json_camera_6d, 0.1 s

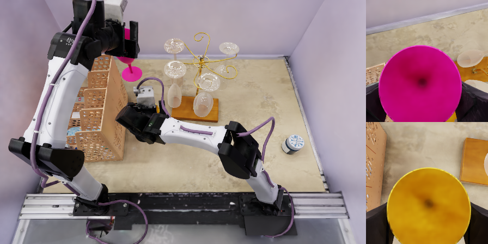R -132 -28 846, -7 -51 86, 100 -7 4, 81. L -188 -247 692, 21 -47 86, 97 21 -12, 82. Camera 859, 0 -48 -88
{"right": {"position": [-0.132, -0.028, 0.846], "rotation": [-0.038, -0.859, -0.510, 0.997, -0.066, 0.037], "gripper": 0.081}, "left": {"position": [-0.188, -0.247, 0.692], "rotation": [0.124, -0.855, -0.503, 0.971, 0.210, -0.118], "gripper": 0.082}}

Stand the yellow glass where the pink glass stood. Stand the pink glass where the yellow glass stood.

{"right": {"position": [-0.132, -0.028, 0.846], "rotation": [-0.038, -0.859, -0.510, 0.997, -0.066, 0.037], "gripper": 0.087}, "left": {"position": [-0.188, -0.247, 0.692], "rotation": [0.124, -0.855, -0.503, 0.971, 0.210, -0.118], "gripper": 0.065}}
